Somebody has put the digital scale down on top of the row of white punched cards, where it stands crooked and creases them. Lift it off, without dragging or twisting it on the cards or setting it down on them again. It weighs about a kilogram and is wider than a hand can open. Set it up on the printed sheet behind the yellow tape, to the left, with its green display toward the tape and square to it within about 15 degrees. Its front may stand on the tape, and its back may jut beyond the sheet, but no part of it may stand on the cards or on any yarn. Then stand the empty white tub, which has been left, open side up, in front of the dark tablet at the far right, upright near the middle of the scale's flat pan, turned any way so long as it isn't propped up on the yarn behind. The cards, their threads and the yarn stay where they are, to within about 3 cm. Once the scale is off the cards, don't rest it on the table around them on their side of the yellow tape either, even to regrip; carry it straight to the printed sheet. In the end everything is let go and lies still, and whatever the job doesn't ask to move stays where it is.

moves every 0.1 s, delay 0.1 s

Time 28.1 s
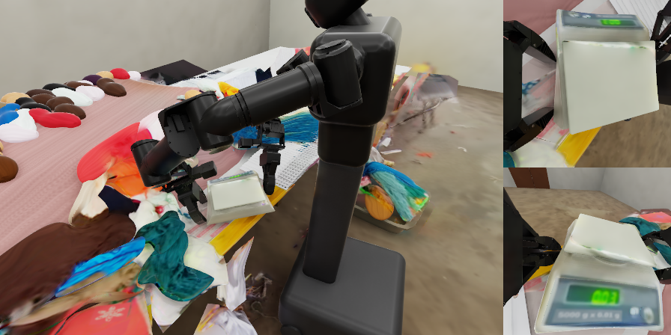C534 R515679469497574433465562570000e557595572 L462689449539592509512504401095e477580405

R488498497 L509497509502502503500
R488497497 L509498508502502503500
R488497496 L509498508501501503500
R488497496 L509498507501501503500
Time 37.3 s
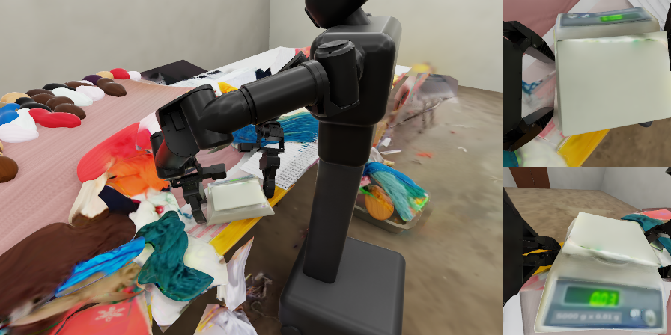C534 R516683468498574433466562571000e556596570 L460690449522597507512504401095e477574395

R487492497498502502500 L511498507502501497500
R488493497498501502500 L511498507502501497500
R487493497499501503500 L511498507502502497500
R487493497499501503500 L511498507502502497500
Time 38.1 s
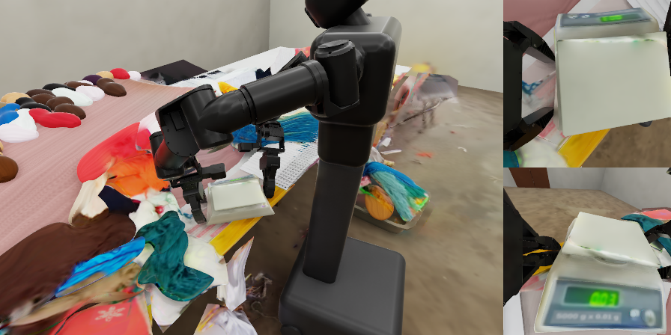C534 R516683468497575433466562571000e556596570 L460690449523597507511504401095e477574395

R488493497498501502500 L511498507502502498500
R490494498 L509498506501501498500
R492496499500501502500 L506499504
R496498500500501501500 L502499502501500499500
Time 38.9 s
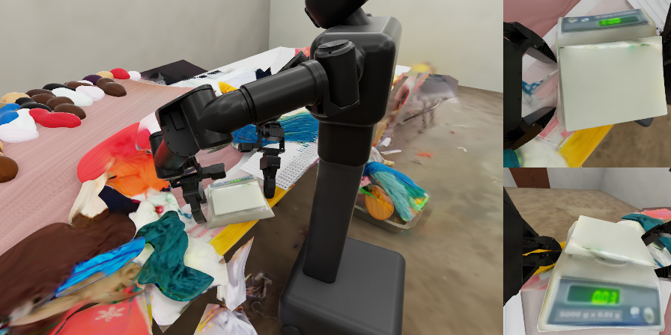C534 R516683469497574433466562571000e556596571 L460690449523597507511504401094e477574396

R508491502 L493491499
R506488501501498501500 L496487500501498500500
R502486501501497503500 L498485500501496500500
R501485500501496504500 L499484500501495500500
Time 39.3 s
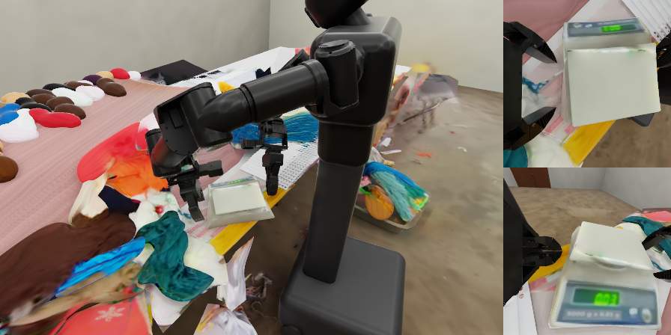C534 R518680469497575434464561571000e558594573 L458686449523597507513504401094e477572394

R501487501502495504500 L500483502501495499500
R501487501503495505500 L500483502501495499500
R501486501503496505500 L499483502501496500500
R502490500501497503500 L499488501501497500500
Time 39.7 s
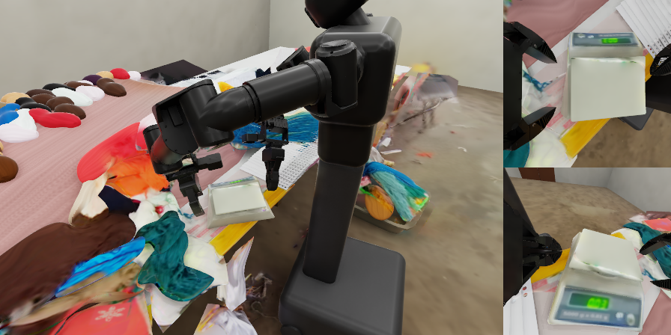C534 R519674469496577436457556570000e556592574 L458680449524597510520505402094e478569390

R500490501501496503500 L500488501501496500500
R499489503502495504500 L502487499501495500500
R497487503503495505500 L502484499502494500500
R497487504503495505500 L502484499502494500500
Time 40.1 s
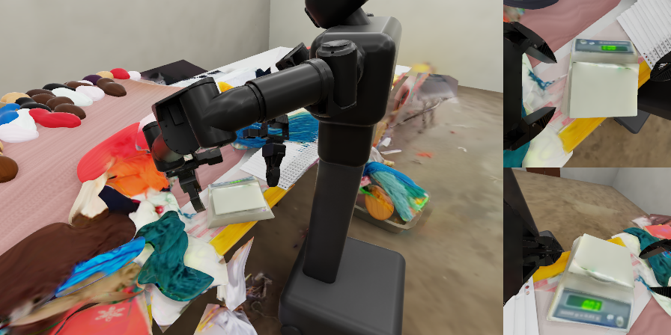C534 R518670470496578438450553569000e555589575 L459676449523597512527506404094e480567385

R498486503503495505500 L501484500501494500500
R499491502502497504500 L501489501501497500500
R495497504501497503500 L502494499501497500500
R490501508502496503500 L504497495501495499500
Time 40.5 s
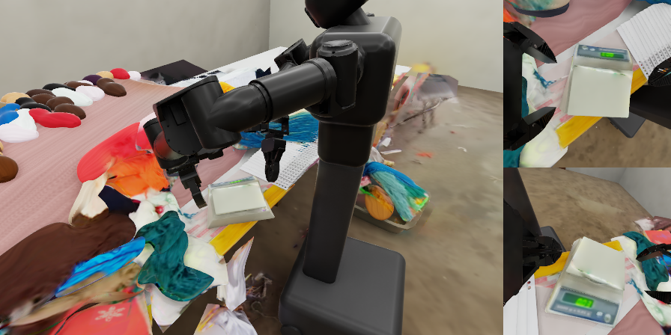C534 R517666471495580440443547567000e554586576 L459671448522596515533507406094e482565380

R487501510503495504500 L506496494501495499500
R488500508503495505500 L506496494501495500500
R489500509502496504500 L506496495501495500500
R490501508502496503500 L506497495501495499500
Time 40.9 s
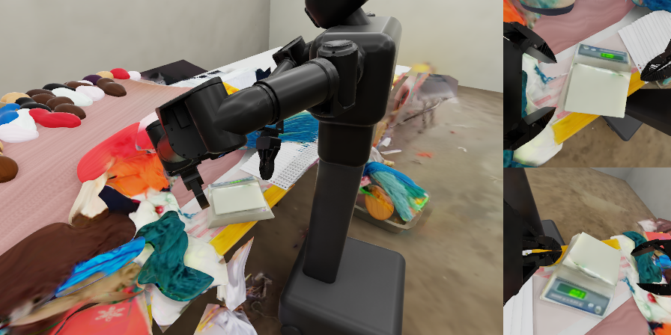C534 R512666474493581442437542565000e551583576 L461670446522596518540508409094e485564376

R489502509503496504500 L507498495501495499500
R489502508503495504500 L507498493501495499500
R489502509502496503500 L507498493501495499500
R488502509502496503500 L506499493501495500500
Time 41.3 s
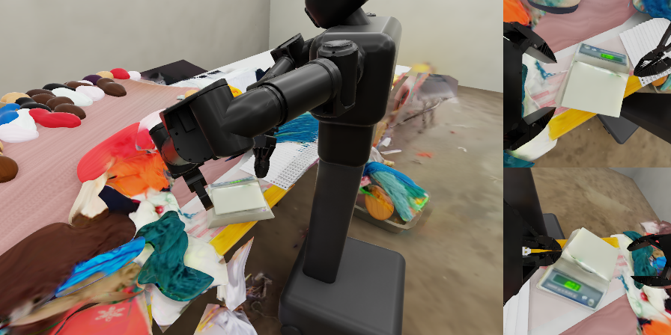C534 R507666477492582444431536563000e549581576 L463669444521595521547508412094e488563371

R488502510503496504500 L507499494501496500500
R488502509503496504500 L508499494500496499500
R492502507502497503500 L506499495500496499500
R492502507502497502500 L506499495501496499500
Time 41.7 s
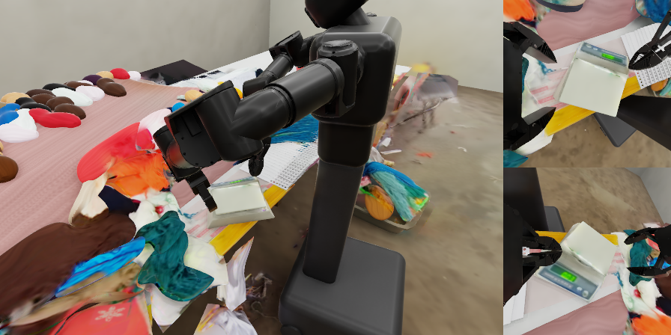C534 R502666480490584446426530560000e548578575 L466668441520595523552509415094e492563367

R491502508502496503500 L506499494501496500500
R488501509503496504500 L507499493501495500500
R489502509502496503500 L508499493501495499500
R488502509502496503500 L508500493500495499500
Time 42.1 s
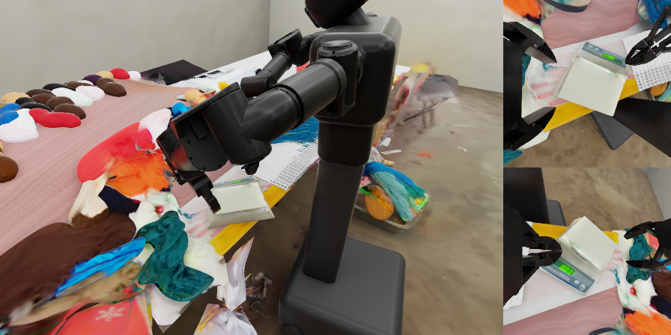C534 R498667483489585448422525557000e546577575 L467668439519595525558510419094e495562364

R488502510503496504500 L508500493500496499500
R492501506502497503500 L507500495501497499500
R492501506502497503500 L506500495501496499500
R490502508502496503500 L507500494501495499500
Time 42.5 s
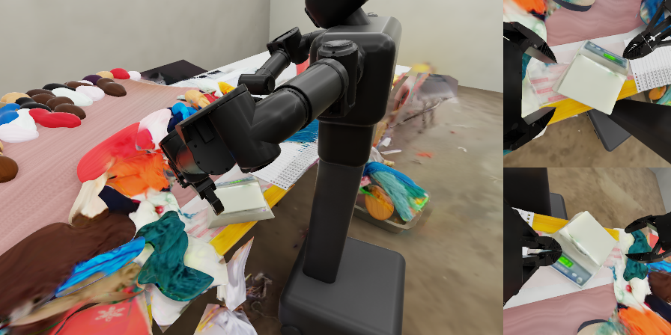C534 R493667486487585450418520553000e545575575 L469667437518595527563510423094e499562361

R488502509502496504500 L508499493501495499500
R488502509502496504500 L509499493500495499500
R489502508502496503500 L509499494500496499500
R488502509503496503500 L509500494501496499500
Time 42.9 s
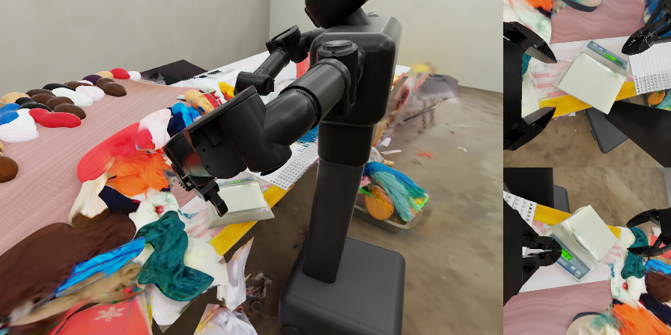C534 R489667489486586451414514549000e544573574 L472667434517594529568510427094e503561358

R491502507502497503500 L506500495501496499500
R492501507502497503500 L507500495501496499500
R492502508502496503500 L507500495501496500500
R490502508502497503500 L507500494500496499500
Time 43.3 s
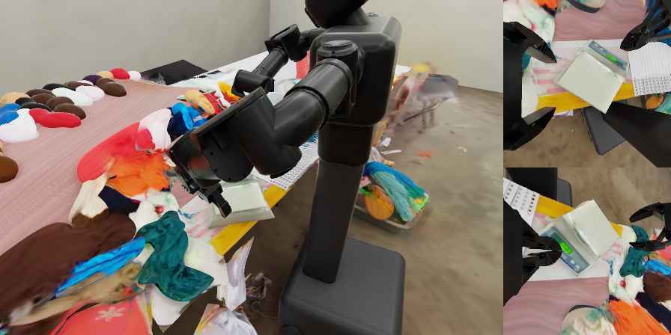C534 R484668492484587453411508545000e543572574 L473666432515594531572511431094e506561355

R491502507502497502500 L507500495500496499500
R492501506502497502500 L506500496501497499500
R492501506502498502500 L506500496501497499500
R494502506501498502500 L505500496
